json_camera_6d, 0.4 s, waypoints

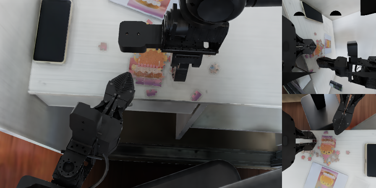R 84 -55 797, 0 26 97, 4 -96 26, 14. L -32 -30 762, 33 -71 62, 93 36 -9, 0. Camera 797, 0 -25 -97
{"right": {"position": [0.084, -0.055, 0.797], "rotation": [-0.999, -0.037, 0.011, 0.039, -0.965, 0.260], "gripper": 0.014}, "left": {"position": [-0.032, -0.030, 0.762], "rotation": [0.159, -0.605, -0.780, 0.930, 0.357, -0.088], "gripper": 0.000}}

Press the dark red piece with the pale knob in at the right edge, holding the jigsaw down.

{"right": {"position": [0.086, -0.061, 0.802], "rotation": [-0.996, -0.087, 0.026, 0.091, -0.965, 0.247], "gripper": 0.011}, "left": {"position": [-0.023, -0.041, 0.770], "rotation": [0.176, -0.607, -0.775, 0.918, 0.385, -0.093], "gripper": 0.000}}
